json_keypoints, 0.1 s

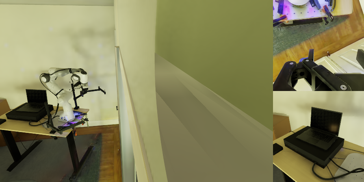R -266 -27 317, 22 -20 -96, -15 -98 17, 75. Camera -1207 1595 1154, 14 -90 -41, -99 -15 0
{"arm": {"points": [-292.4, -3.3, 431.7, -258.8, 19.4, 309.2, -272.8, -73.1, 324.9]}}

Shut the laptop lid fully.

{"arm": {"points": [-311.0, -73.2, 504.1, -268.6, -51.7, 384.0, -267.5, -144.6, 405.6]}}
